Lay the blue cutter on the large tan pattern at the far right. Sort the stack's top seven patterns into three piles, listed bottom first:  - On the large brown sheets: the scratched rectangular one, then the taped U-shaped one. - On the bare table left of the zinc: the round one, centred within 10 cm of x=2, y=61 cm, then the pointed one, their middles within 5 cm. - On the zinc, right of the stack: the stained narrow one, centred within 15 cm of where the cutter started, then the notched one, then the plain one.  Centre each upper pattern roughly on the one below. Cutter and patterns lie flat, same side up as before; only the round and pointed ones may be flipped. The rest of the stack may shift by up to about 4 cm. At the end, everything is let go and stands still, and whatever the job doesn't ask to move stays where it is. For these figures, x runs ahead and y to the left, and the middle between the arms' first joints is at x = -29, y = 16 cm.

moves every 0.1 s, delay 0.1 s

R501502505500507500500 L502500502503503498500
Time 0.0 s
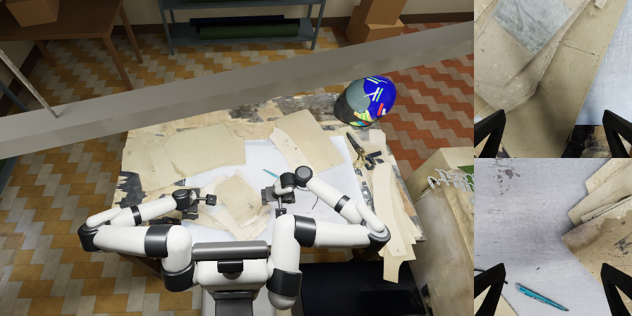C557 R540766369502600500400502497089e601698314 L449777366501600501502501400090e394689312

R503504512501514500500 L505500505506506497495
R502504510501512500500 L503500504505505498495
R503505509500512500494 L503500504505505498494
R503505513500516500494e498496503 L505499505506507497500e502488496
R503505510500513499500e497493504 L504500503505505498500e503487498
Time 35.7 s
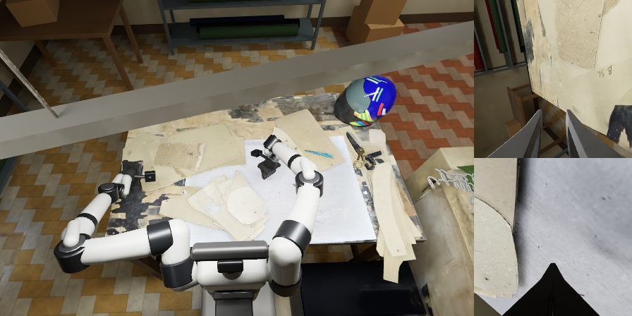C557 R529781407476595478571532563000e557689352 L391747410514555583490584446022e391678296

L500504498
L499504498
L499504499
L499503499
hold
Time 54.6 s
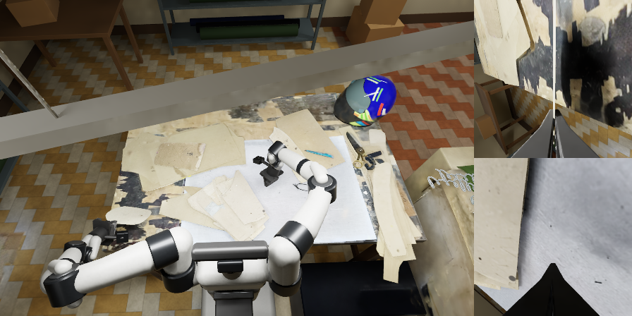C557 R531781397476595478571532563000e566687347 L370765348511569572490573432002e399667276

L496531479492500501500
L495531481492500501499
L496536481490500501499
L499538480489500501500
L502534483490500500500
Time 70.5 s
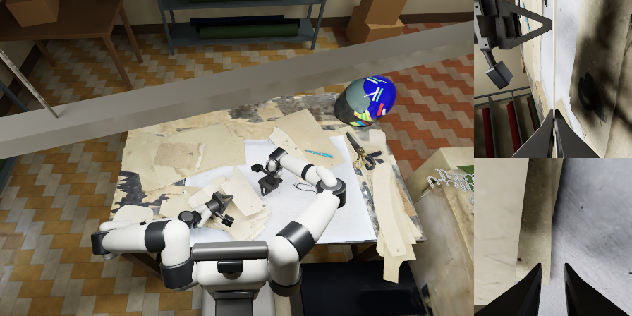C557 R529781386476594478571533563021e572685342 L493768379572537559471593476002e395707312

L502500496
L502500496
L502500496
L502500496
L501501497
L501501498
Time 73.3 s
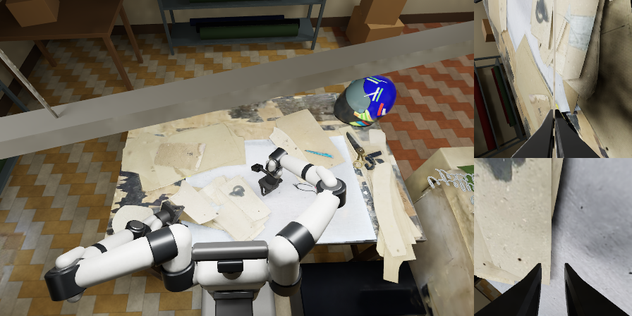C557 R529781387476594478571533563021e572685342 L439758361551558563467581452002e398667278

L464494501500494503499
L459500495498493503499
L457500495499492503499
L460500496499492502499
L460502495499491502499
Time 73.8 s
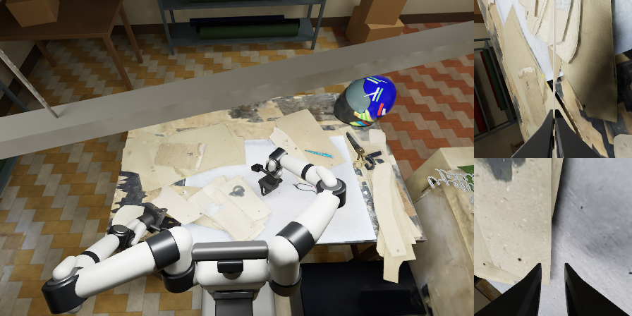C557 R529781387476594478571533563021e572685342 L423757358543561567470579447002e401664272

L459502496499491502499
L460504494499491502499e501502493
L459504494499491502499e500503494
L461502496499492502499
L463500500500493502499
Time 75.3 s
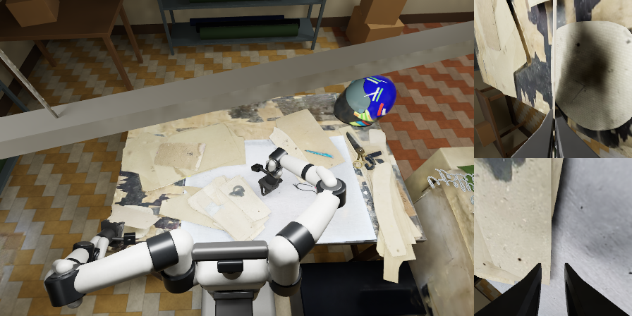C557 R529781387476594478571533563021e572685342 L377769348514568572489573433002e398668276

L493534478492500503499
L493534482492500503500
L494533484493500502500
L495531486494500502495
L496529486494500501494
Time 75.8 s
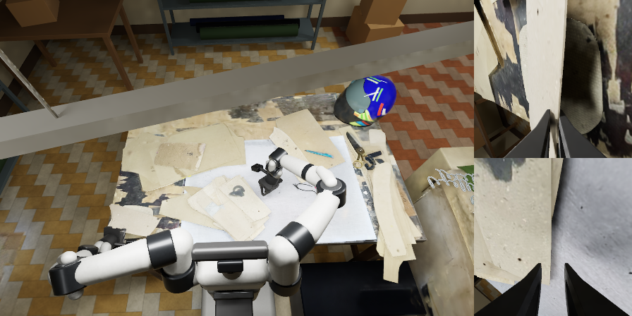C557 R529781387476594478571533563021e572685342 L375780344512575565487566426009e396672282

L498527486495500501493
L500526486495500501492
L500524488495500501500
L501522490494501501500
L501517493495501501505
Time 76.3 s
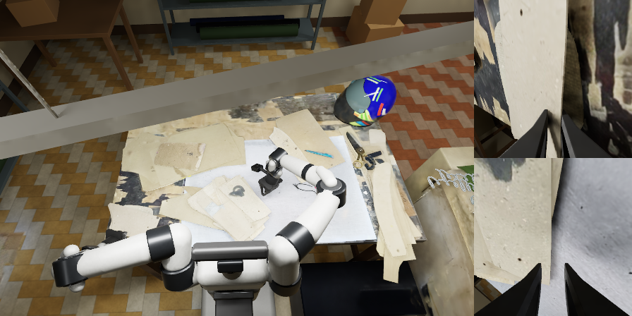C557 R529781387476594478571533563021e572685342 L374787342510578562487562423012e394675286

L502512496496501500500
L501509495497501500510
L496502495499500501508
L494500491499500502505
L494500487
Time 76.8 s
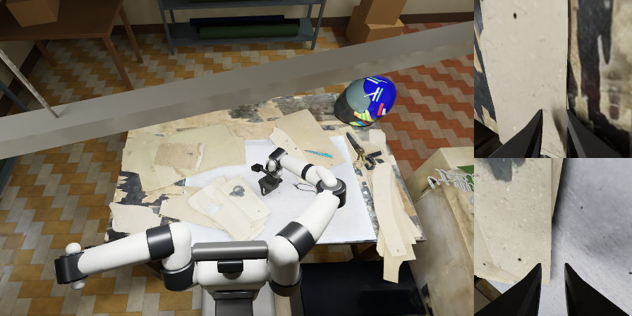C557 R529781387476594478571533563021e572685342 L376791341512580559487560421021e394676287

L493496485
L494493486
L497486486
L496478491
L505468501503500500494
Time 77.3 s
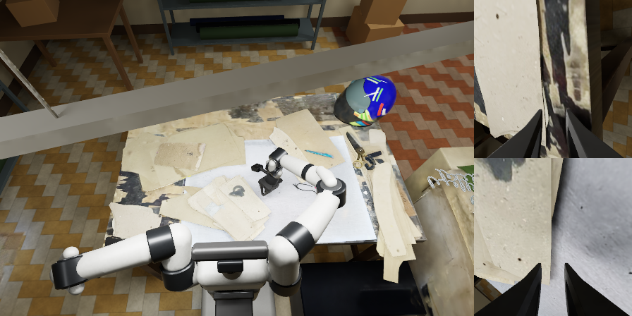C557 R529781387476594478571533563021e572685342 L374786333511581557487558420022e397672281

L517464506501500500494
L523462508500500501490
L519461508501500502494
L518460509501500502488
L518460510501500502493e522491459
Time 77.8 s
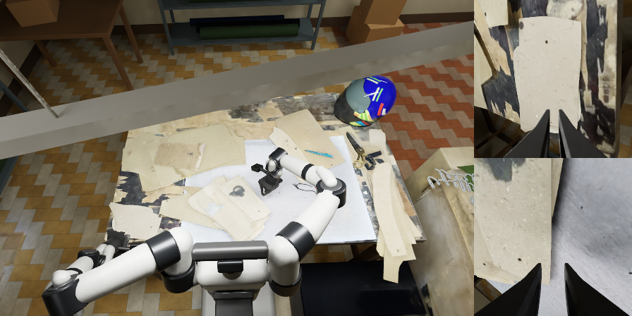C557 R529781387476594478571533563021e572685342 L386769337512581557487559420000e404663267

L509475506e514497473
L500490502
L497500499
L497501499
L497501499
L497501499
L498501499
L498501499
L498501499
L498500500
L498500500
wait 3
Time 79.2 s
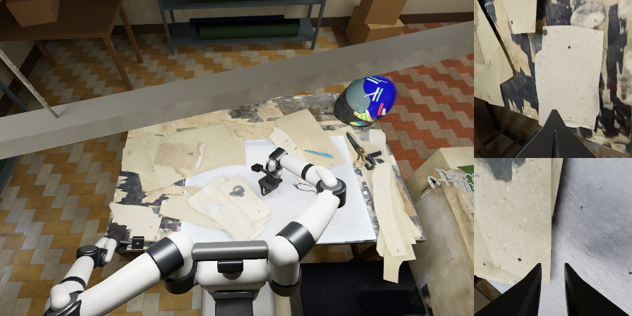C557 R529781387476594478571533563021e572685342 L388762339511580559486560421000e408661259

hold
L501501502e499500502
L505504508499502500500e495502506
L512509517498505501500e490505513
L520513527497507502500e486507521
L528516533496509502500e484509527
L538517540496512501500e482512534
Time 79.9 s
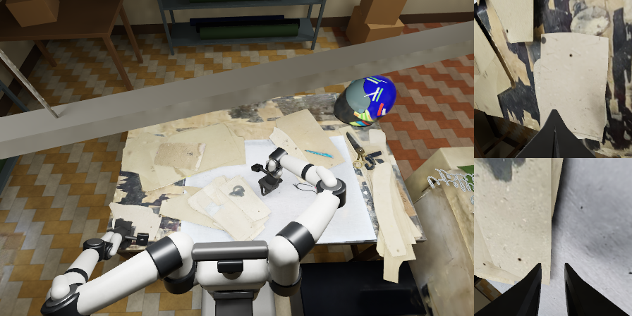C557 R529781387476594478571533563021e572685342 L392767345512583554480555419000e405663265

L549520543496514501500e482515540
L557520546496515502500e484517546
L567520544495516502500e487519550
L575521539495516502500e491521554
L582519534496516502500e497522557
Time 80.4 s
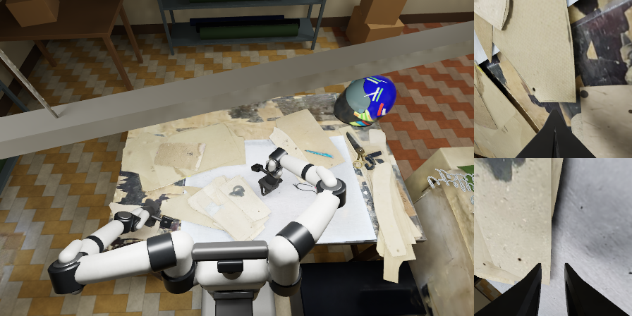C557 R529781387476594478571533563021e572685342 L419779367520589541458545422000e397672288

L588513532497516502500e503522559
L590508528498516502500e509522559
L597505518498516501500e514523558
L598502509498516501500e520522555
L596498502498515500500e524521551
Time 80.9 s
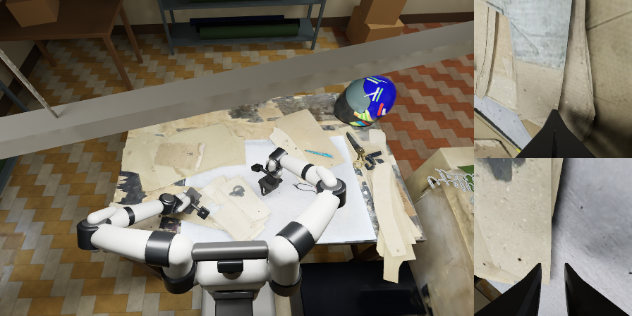C557 R529781387476594478571533563021e572685342 L460784380524592530437539433000e400683315

L590496493498513500500e528519547
L585492488498512500500e530517541
L578490482498512500500e531515536
L569488482499510500500e530512530
L558490479499508499500e527510524
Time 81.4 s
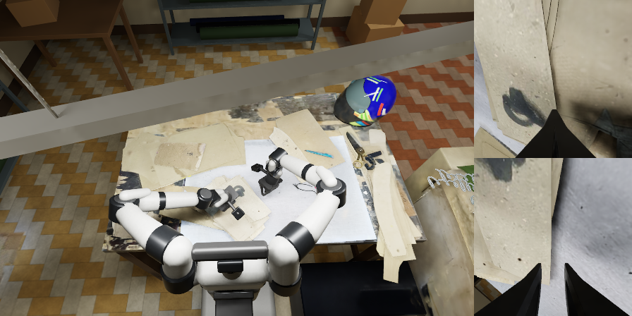C557 R529781387476594478571533563021e572685342 L498782376527594522424535445000e412690334

L546490482499507499500e523508518
L534491485499505499500e517506513
L521493491e510503507
L510496495e505501503
L504497498
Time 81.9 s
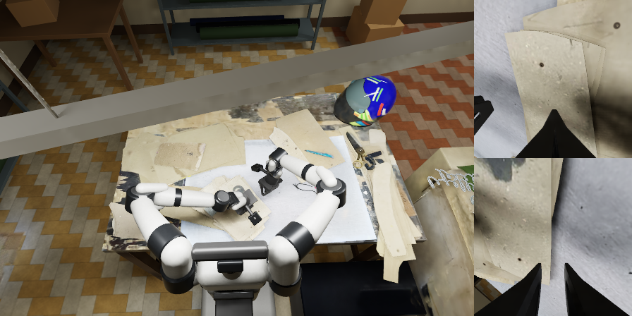C557 R529781387476594478571533563021e572685342 L512779371529594519421535450000e420693341

L502498499
L502498499
L502498499
L502498499
L502498499
L502498499
hold
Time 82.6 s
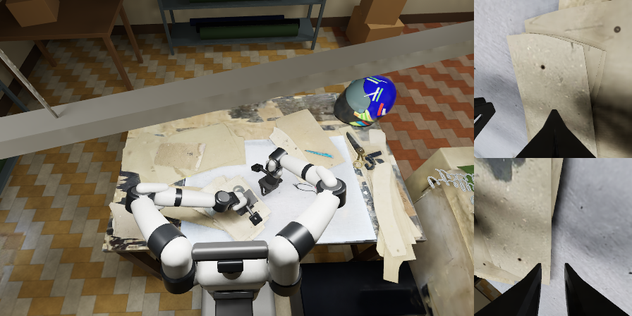C557 R529781387476594478571533563021e572685342 L512779371529594518421535450000e420693341

R500500500500500501500e500501500
R500501502498501503500e500503501
R499503505496503506500e500507502
R499506508495505509500e500511504
R498508506493505511500e500515504
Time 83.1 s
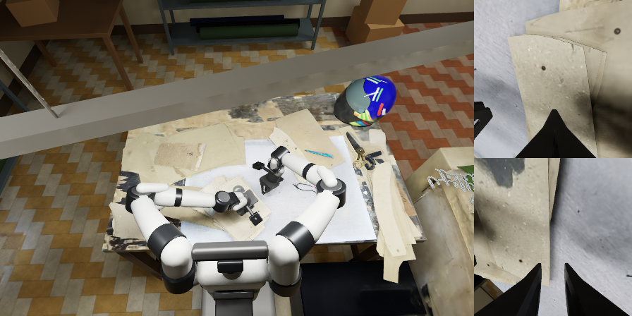C557 R529781389468591475571541558021e572687343 L513779370530594518421535450000e420693341

R499508507492506513500e500517505
R500507507492507515500e500518504
R502508505491507515500e500519504
R503508504490507516500e499520504
R504507502490507515500e499520504
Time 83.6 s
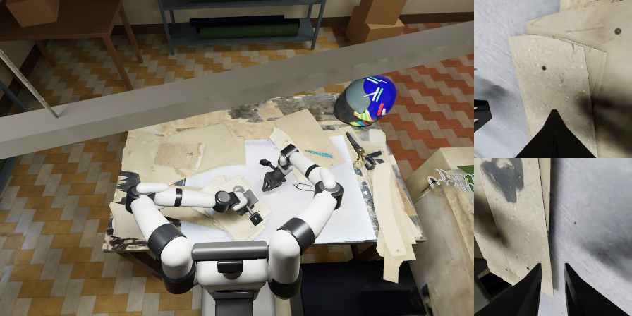C557 R530783392446578467565563543021e572694345 L513779370530594518421535450000e420693341

R504506500491507514500e500519502
R504505498492507513500e500516501
R505505498493506511500e499514501
R504504498495504508500e499511501
R501502499497502505500e499507501
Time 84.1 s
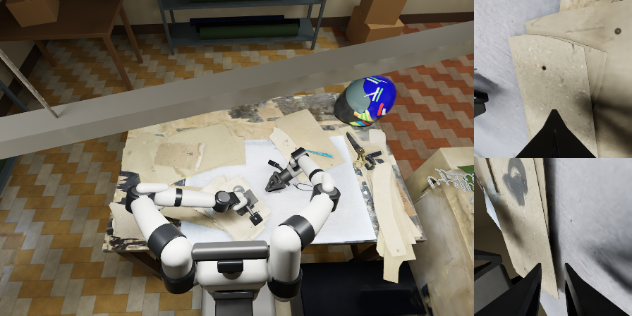C557 R533784393427559465554581525021e572701346 L513779370530594518421535450000e420693341

R498501499e499504501
hold
hold
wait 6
L494506510
L489512520
